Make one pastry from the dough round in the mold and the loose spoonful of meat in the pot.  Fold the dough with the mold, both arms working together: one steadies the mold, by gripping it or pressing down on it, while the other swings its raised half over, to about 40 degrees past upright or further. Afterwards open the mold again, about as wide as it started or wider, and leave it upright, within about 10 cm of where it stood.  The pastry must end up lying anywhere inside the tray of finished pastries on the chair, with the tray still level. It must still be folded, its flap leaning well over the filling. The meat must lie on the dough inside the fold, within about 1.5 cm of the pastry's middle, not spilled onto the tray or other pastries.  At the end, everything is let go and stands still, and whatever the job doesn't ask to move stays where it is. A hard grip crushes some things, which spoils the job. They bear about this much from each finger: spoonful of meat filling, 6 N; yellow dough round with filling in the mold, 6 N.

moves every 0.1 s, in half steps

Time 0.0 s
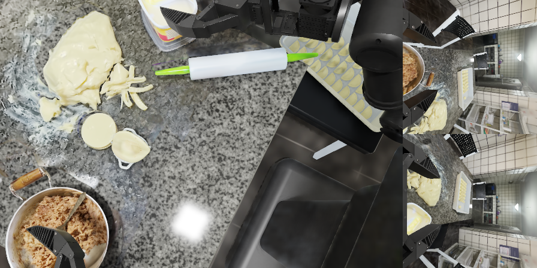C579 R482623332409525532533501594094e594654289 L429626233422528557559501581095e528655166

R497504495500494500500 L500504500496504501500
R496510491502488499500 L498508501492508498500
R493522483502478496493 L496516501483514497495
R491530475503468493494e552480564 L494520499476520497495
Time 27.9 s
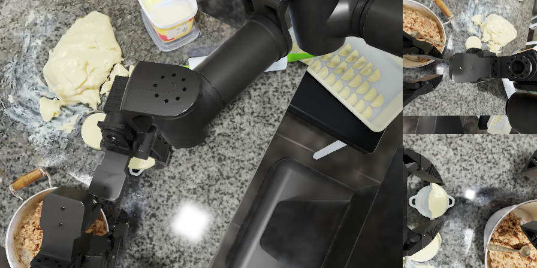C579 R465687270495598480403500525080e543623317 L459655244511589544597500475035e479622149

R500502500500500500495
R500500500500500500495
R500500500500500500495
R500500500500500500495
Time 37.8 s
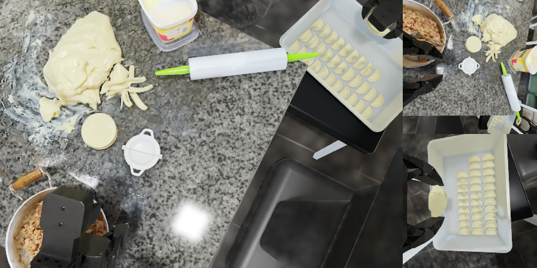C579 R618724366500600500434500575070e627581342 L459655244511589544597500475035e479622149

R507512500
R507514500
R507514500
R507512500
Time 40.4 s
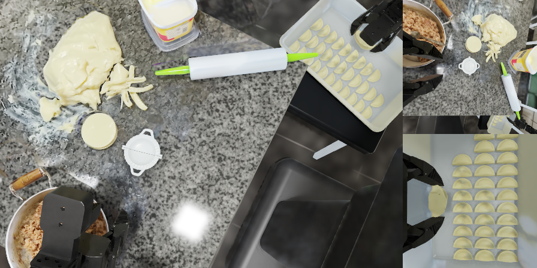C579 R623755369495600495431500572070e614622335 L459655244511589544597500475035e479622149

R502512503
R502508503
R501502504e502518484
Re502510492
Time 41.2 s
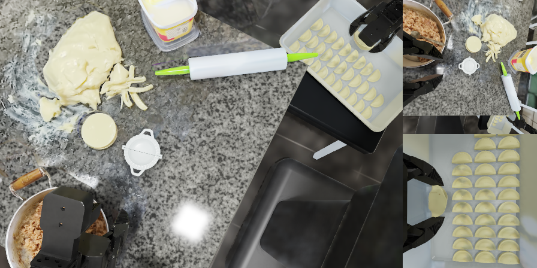C579 R623756369495600495431500572070e613626332 L459655244511589544597500475035e479622149

Re502508492
R503500501500500500515e500510493
R501500502500500500515e500510493
R502502499499500498513
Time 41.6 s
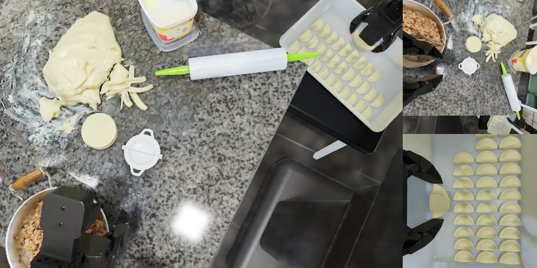C579 R624756370495600495431500572080e613627331 L459655244511589544597500475035e479622149

R498500497498500501506
R496500501
hold
Re499496503
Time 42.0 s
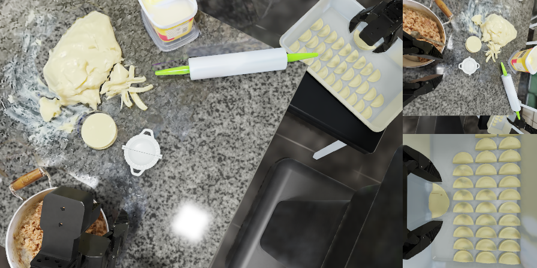C579 R623756369495600495430500572085e613627331 L459655244511589544597500475035e479622149

Re502494506
R496484501e503448541
R498470497e507416560
R493436486
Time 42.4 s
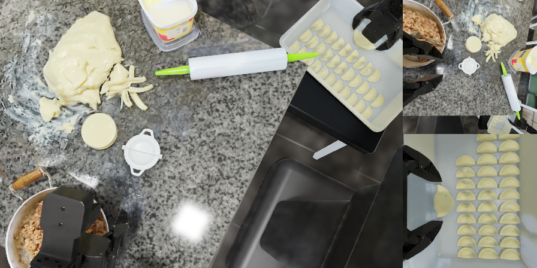C579 R625751370496600496432500573085e615617337 L459655244511589544597500475035e479622149

R476416478
R463402481
R456404481
R460426491501496504500
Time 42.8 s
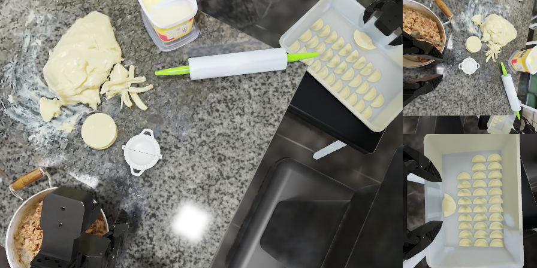C579 R624733365497600495433502574085e623592344 L459655244511589544597500475035e479622149

R462450501501494504500
R469478504501494504500
R477492516502494503500
R481498515503494501500
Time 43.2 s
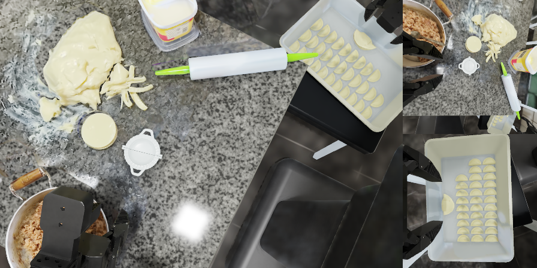C579 R622729364496600494433502574085e625587343 L459655244511589544597500475035e479622149

R480498513503494501500
R478496514502494503500
R481496515502494503500
R492498513
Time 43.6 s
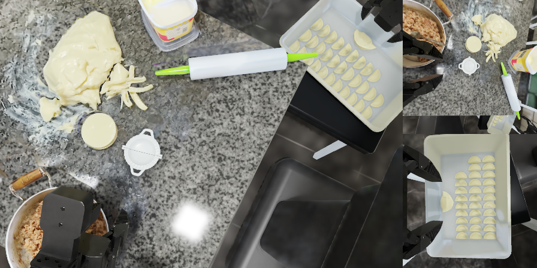C579 R620729365495600495432500573085e625587343 L459655244511589544597500475035e479622149

R496500505
hold
hold
hold
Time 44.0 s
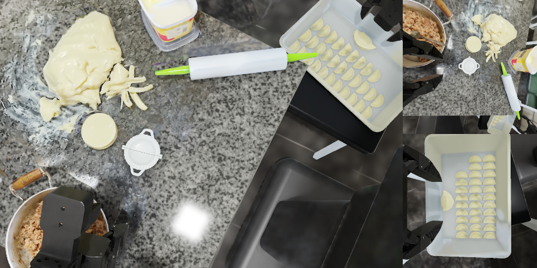C579 R619729366495600495431500573085e625587343 L459655244511589544597500475035e479622149

hold
hold
hold
hold
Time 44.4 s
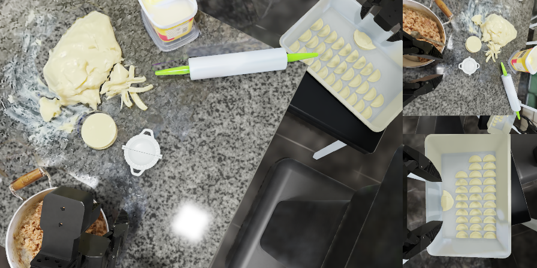C579 R619729366495600495431500573085e625587344 L459655244511589544597500475035e479622149

hold
hold
hold
hold
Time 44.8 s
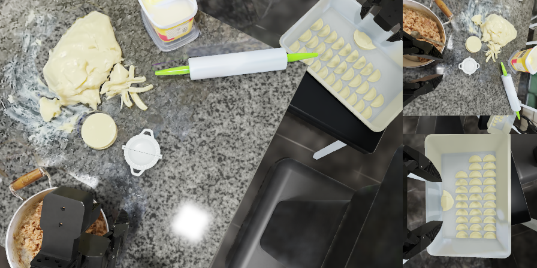C579 R619729366495600495431500573085e625587344 L459655244511589544597500475035e479622149

hold
hold
hold
hold
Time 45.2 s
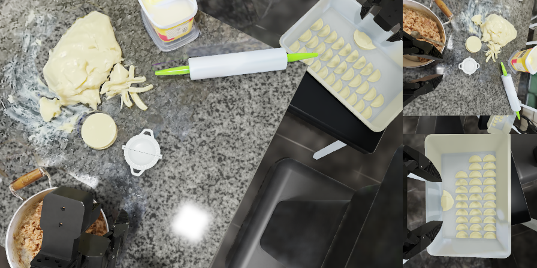C579 R619729366495600495431500573085e625587344 L459655244511589544597500475035e479622149

done
